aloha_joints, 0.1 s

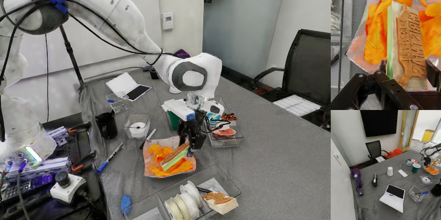R joints -34 43 12 -96 -28 117 -7, 512 -298 64, -40 -15 -91, -2 99 -15, 56. Camera 264 -728 588, 32 76 -56, 90 -44 -8
[-0.596, 0.744, 0.206, -1.681, -0.493, 2.038, -0.122, 0.66]

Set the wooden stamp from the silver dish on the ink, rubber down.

[-0.599, 0.733, 0.207, -1.692, -0.493, 2.038, -0.123, 0.19]
